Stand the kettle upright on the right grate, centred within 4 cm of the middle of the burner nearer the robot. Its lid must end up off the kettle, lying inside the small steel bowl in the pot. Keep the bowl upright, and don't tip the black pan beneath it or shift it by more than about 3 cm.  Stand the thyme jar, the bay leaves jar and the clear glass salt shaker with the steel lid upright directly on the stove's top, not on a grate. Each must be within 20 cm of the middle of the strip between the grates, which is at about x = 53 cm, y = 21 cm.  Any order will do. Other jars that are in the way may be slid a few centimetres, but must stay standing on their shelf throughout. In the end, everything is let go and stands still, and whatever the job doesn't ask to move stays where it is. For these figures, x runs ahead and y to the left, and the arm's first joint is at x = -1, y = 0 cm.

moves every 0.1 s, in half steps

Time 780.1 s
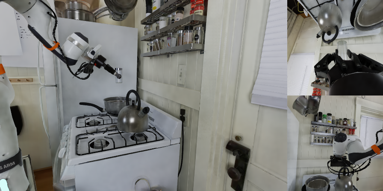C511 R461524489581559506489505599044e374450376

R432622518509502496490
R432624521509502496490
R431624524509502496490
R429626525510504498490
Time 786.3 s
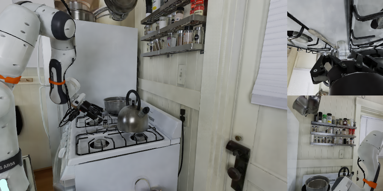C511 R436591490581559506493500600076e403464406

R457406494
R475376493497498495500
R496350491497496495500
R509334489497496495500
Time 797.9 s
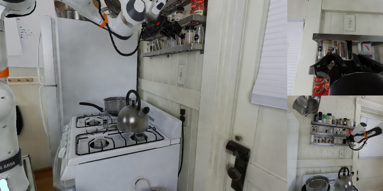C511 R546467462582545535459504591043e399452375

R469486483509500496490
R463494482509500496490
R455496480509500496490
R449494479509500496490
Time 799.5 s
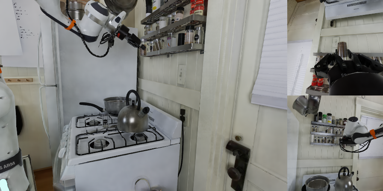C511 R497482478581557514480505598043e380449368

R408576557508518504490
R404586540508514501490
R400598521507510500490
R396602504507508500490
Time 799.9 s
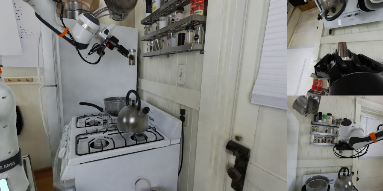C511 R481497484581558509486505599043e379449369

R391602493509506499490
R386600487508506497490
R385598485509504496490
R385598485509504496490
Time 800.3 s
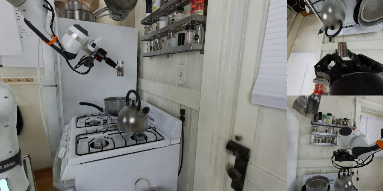C511 R463514483581559507487505599043e374449367

R386598487509504496490
R387598488508504497490
R387598491509504499490
R388598493509504499490
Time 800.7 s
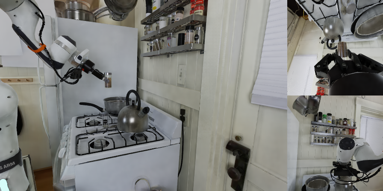C511 R445531481581558506489505599043e371449366

R387600496510504498490
R388602500509504499490
R391610505509504499490
R398616510508504501490
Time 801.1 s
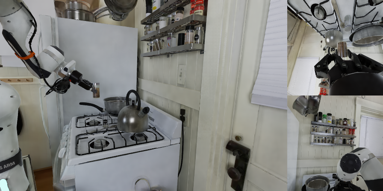C511 R428546478582556506490505599043e370450369

R424616516508504501490
R450616523508504504490
R481614528508504504490
R499616530506504505490
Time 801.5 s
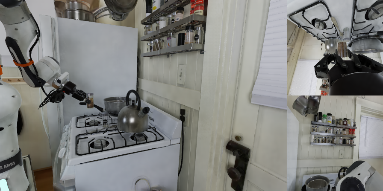C511 R421561477583555506490504599043e375450378

R510614532506504505490
R514612534506504505490
R515596536507504507490
R513582537507504507490
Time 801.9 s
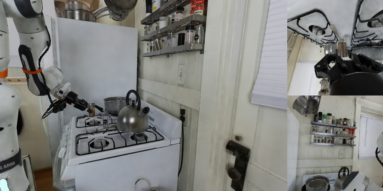C511 R423576478583555506489505599043e383453390

R512570535507504507490
R510564532507504507490
R511562529507504507490
R509560528508504504490
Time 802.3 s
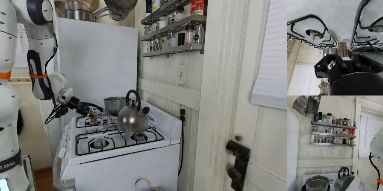C511 R425583480583556506489504599043e388456397

R508554526508506504490
R505548525506506505490
R503542525506504505490
R501538526506504505490
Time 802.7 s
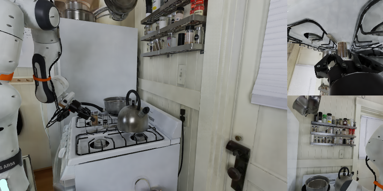C511 R426589480583556506490505599043e391458402

R502536523508504504490
R500538522508504504490
R499532520508504504490
R497524519507502503490
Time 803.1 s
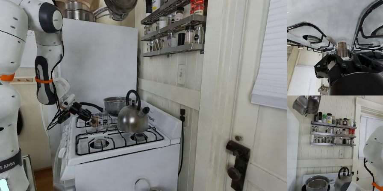C511 R427592481582556506490504599043e393460404

R497518519507502503490
R497514519507502503490
R497512519508504504490
R498512518508504504490
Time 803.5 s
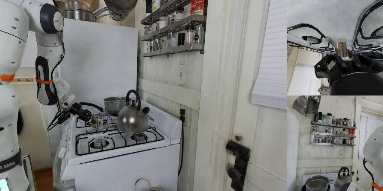C511 R426592481583556506491503600044e393461405

R497512517505502504490
R498512511
R497510507
R497506502
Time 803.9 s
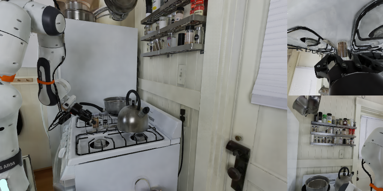C511 R426594483582557506492502600044e394462406

hold
hold
hold
hold
R499500498501500502532
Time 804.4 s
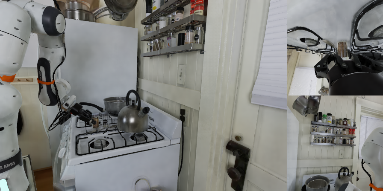C511 R426594483582557506492501600044e394462407

R499500498501500502532
R499500498501500502532
R502498496500500500525
R502496496499500498515
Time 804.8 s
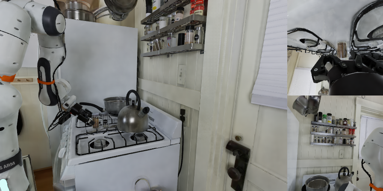C511 R426594484581558507491501600074e394462407

R504496495499500498505
R502496496
R502496496
R502496496
R502496496
R502496496
R502496496
R502496496
R483482497
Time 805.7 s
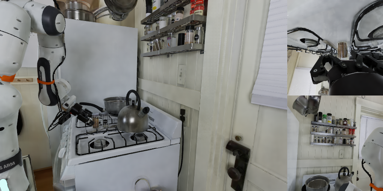C511 R426594483582557507491501600076e393461406

R463470496
R449454494
R441442492
R455410492
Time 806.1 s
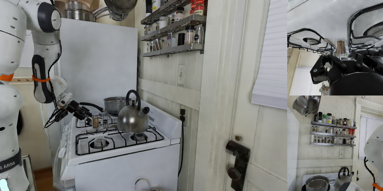C511 R420589483582557507491500600076e389459402

R473382492
R493356490
R505340489
R530342484
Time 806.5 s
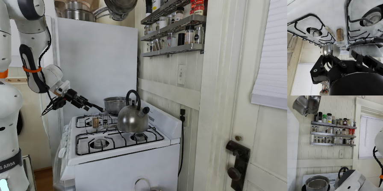C511 R419569483583556506492500600076e381453389

R552350481
R582368475
R603382472498496504500
R612394471498496504500
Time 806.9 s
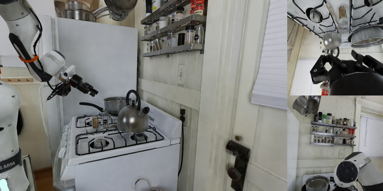C511 R432547481583555507492500600076e373450373

R613400473497496507500
R611404474497494507500
R611402477497494507500
R610402480498494504500
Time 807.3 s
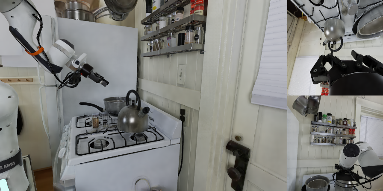C511 R450531476583556507491500600076e370450363

R611400484498494504500
R611398488498494504500
R615398493498496504500
R617398494498496504500
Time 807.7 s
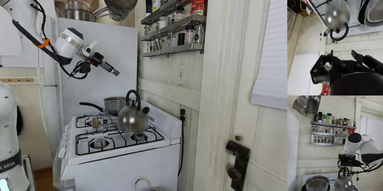C511 R467516472583555508490500600076e369450359

R620400497496496505500
R621400499496494505500
R622400500496494505500
R625402501498494504500
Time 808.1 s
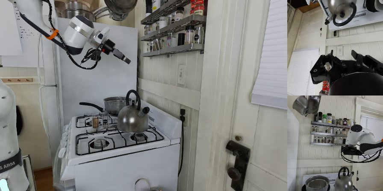C511 R483499467583555509489500599076e371450358

R630406502498494504500
R634412492498490504500
R635416484496488505500
R635422467496486505500
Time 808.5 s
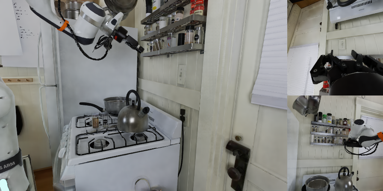C511 R501484461582556512486500599076e375449359

R633424456497484502500
R627434441497480502500
R623440429496476501500
R617450416496474501500
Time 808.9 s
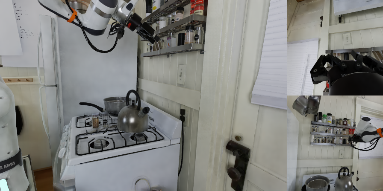C511 R517474449580557519477499597076e379449358

R611454408497474500500
R604458408497472500500
R601460410496472498500
R592462436494476499500
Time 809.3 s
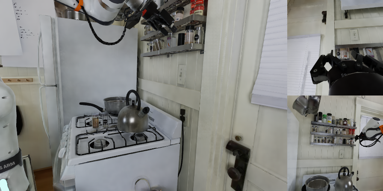C511 R531467430577557529466498594076e382449354

R586464459493480497500
R581466495495486496500
R579468518493490497500
R561478528493494497500
